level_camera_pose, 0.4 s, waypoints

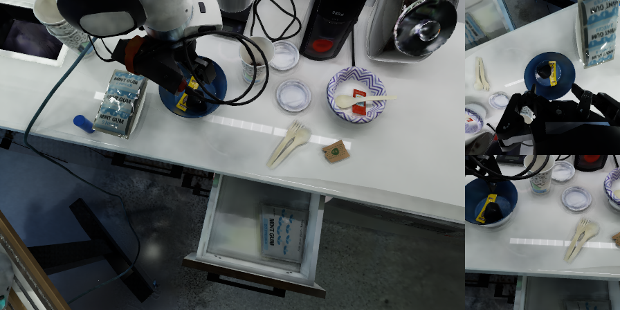R -106 600 337, 1 100 2, -85 0 52, 84. Camera 732, 0 97 24, 100 0 0
R474650334501600502415500552084

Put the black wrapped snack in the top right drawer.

R473652336500600500414500552084
